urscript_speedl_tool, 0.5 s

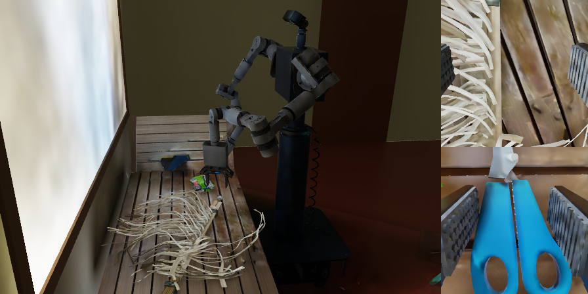R -45 872 2017, -53 85 -4, -8 -1 100, 44. L -14 710 1486, 4 99 17, 97 0 -24, 71. Camera 909, 0 34 94, 100 0 0

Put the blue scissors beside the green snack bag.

speedl(in_tool([-0.016, -0.001, 0.026, 0.00, 0.00, 0.00]), a=5) # right
rq_move(163) # right
speedl(in_tool([0.000, 0.000, 0.000, 0.00, 0.00, 0.00]), a=5) # left
rq_move(33) # left
